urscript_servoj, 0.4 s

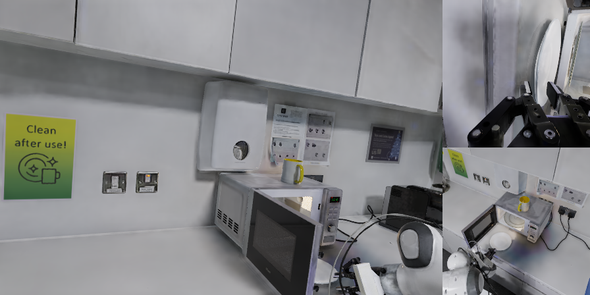R joints 17 -13 15 -165 -134 143 -111, 412 170 30, 87 0 -50, 50 2 87, 30. Camera -123 937 480, 87 -49 -9, -48 -87 11
servoj([0.2981, -0.2231, 0.2705, -2.8769, -2.3305, 2.5028, -1.9291])
rq_move(167)

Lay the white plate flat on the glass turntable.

servoj([0.2976, -0.1322, 0.2665, -2.8211, -2.3807, 2.4461, -1.8774])
